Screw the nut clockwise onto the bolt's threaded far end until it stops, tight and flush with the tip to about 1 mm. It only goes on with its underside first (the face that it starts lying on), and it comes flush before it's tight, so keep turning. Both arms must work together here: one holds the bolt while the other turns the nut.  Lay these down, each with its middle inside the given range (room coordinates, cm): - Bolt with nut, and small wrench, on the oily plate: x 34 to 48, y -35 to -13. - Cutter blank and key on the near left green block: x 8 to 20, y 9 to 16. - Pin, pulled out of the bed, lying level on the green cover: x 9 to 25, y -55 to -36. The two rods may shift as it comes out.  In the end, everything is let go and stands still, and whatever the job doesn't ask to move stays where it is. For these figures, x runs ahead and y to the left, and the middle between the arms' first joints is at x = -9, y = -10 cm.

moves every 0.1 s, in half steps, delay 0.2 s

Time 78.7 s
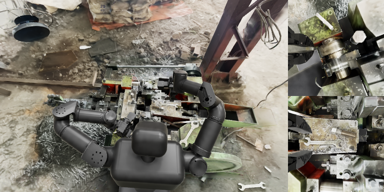C557 R559777421500600500506500600045e591679352 L472793344500600499589500454008e393707342

L451504510500508500493e475494457
L465528510500504500493
L471554507500506500493
L467564498498506500493
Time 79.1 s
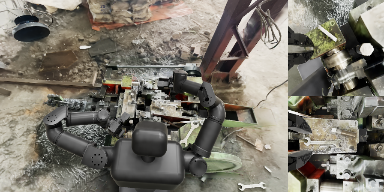C557 R559777421500600500506500600045e591679352 L461795346500600500585500447008e386708332

L481538496498502500518
L493512496498498500518
L500502500500500500515
L500502500500500500507
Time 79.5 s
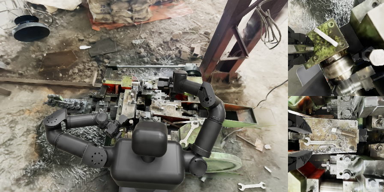C557 R559777421500600500506500600045e591679352 L457803346500600500583500444014e385711329

hold
hold
hold
hold
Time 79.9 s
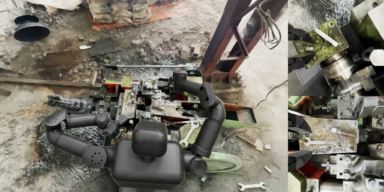C557 R559777421500600500506500600045e591679352 L457803346500600500583500444025e384710329

L500452500
L500402500
L502378510504500499518
L501378512504500499518
L501428512506500499514
L501478512506500501506e501480496
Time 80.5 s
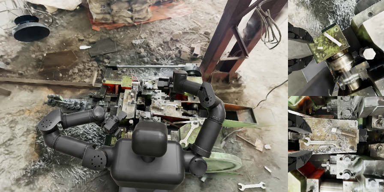C557 R559777421500600500506500600045e591679352 L457785345500600498583499445034e383707326

Le502486501
hold
hold
hold
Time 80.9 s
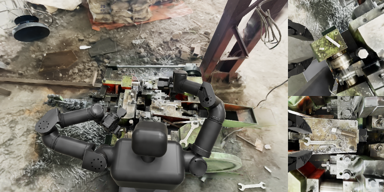C557 R559777421500600500506500600045e591679352 L457779346500600500583500445043e383703325

hold
hold
hold
hold
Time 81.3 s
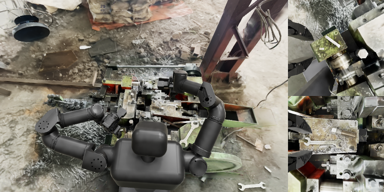C557 R559777421500600500506500600045e591679352 L457779346500600500583500445043e383703325

hold
hold
hold
hold
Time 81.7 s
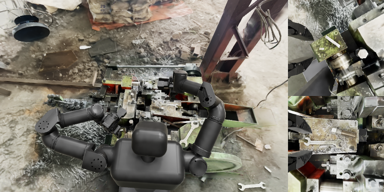C557 R559777421500600500506500600045e591679352 L457779346500600500583500445043e383703325

hold
hold
hold
hold
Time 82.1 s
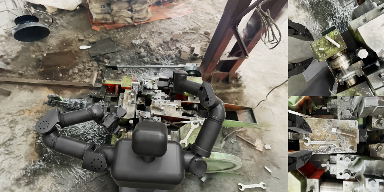C557 R559777421500600500506500600045e591679352 L457779346500600500583500445043e383703325

done
